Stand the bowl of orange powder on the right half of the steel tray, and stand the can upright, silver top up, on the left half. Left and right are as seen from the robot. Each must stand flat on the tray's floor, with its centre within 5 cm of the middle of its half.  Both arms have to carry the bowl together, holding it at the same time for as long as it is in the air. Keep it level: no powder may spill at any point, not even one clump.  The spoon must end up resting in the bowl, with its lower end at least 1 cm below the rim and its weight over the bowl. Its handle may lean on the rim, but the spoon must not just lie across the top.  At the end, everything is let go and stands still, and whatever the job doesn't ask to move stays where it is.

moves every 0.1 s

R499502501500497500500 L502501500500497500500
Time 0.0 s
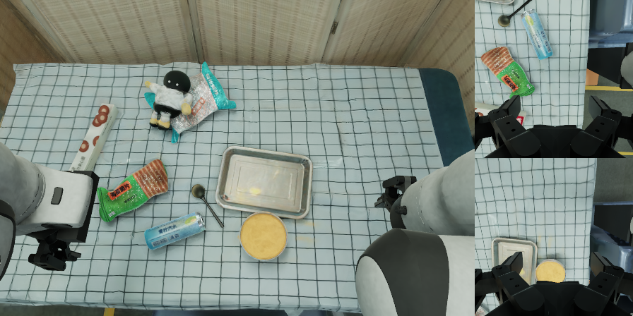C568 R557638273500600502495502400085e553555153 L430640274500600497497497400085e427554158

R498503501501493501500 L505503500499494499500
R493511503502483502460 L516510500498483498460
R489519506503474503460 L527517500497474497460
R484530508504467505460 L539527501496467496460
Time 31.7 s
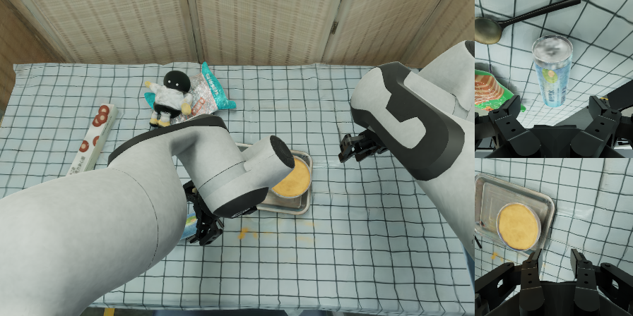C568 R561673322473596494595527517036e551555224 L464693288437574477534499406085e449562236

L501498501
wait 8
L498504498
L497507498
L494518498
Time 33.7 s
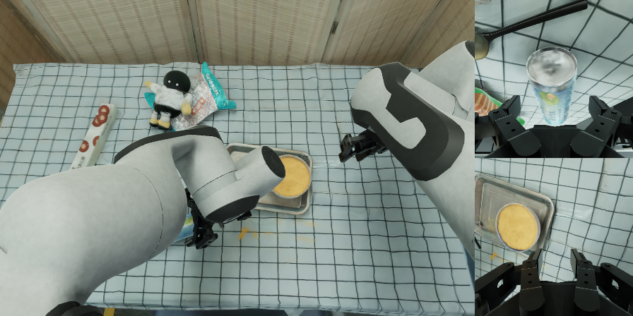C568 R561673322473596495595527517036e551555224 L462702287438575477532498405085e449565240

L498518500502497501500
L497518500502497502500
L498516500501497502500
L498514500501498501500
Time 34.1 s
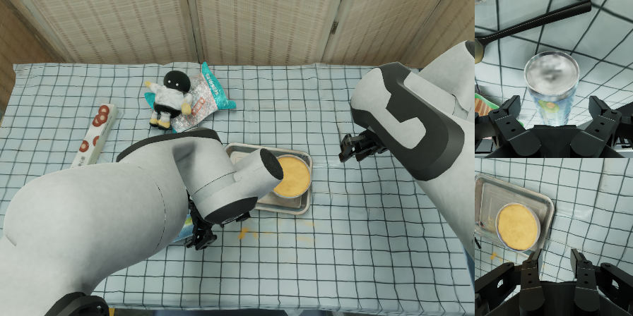C568 R561673322473596495595527517036e551555224 L461705286437574477532498405085e449566242

L499512501
L500510502502498501500
L500509502502498501500
L500508502502498501500
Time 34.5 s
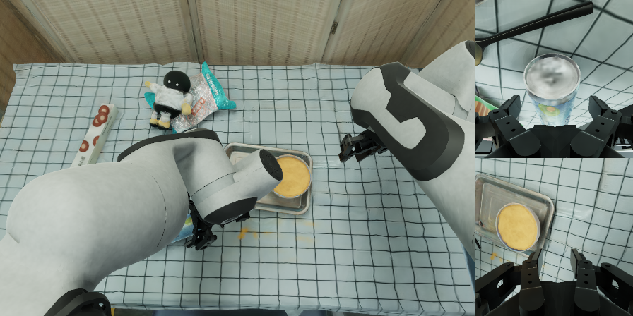C568 R561673322473596495595527517036e551555224 L461706286437575477533499405085e449567243

L500508501
L500506501
L501503501
L502501502
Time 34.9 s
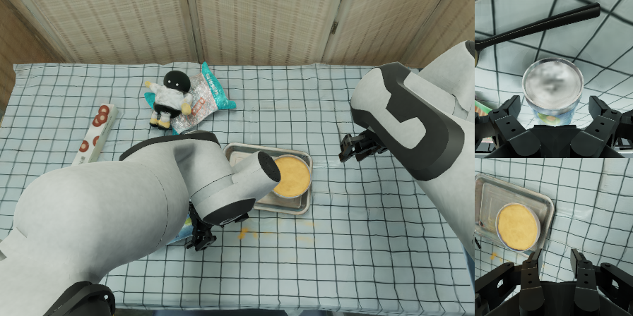C568 R561673322473596495595527517036e551555224 L460708286437574477534499406085e450568244

L503499502
L502498502
L501498501
hold
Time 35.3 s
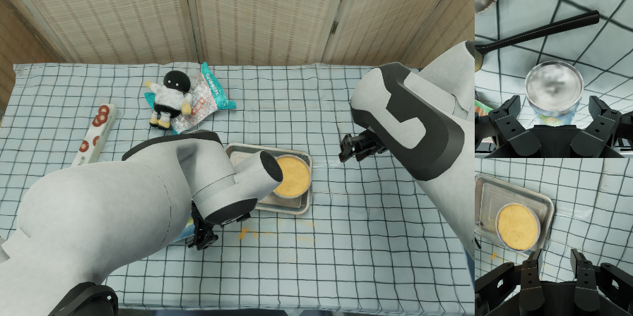C568 R561673322473596495595527517036e551555224 L461708287437575478534500406085e450568244

hold
hold
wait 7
L500499499499500501460
L500499499499500500460
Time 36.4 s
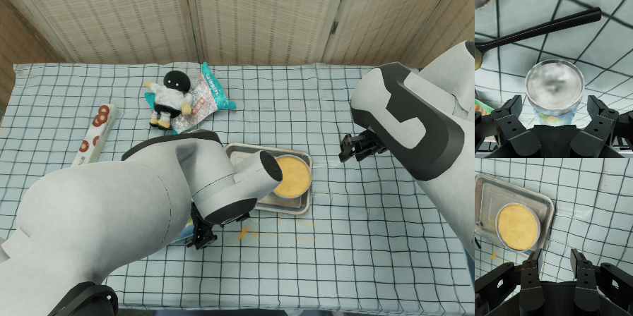C568 R561673322473596495595527517036e551555224 L460708287437574477534500406076e450568244

L501499500500500500460
L501500500500500500460
L501500500500500500460
L501500500500500500460
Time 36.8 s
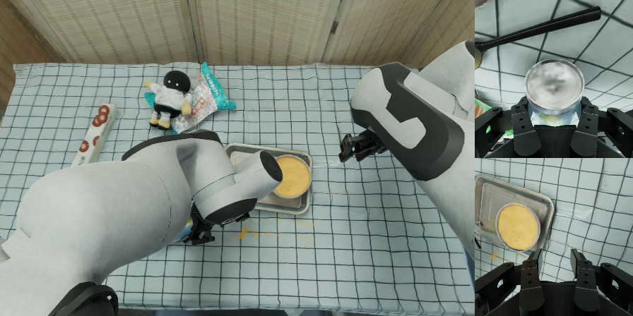C568 R561673322473596495595527517036e551555224 L460708287437574477534500406050e450568244

L501500500500500500460
L501500500500500500460
L501497500500500500460
L501494500
L501481500
L501467500500500499490
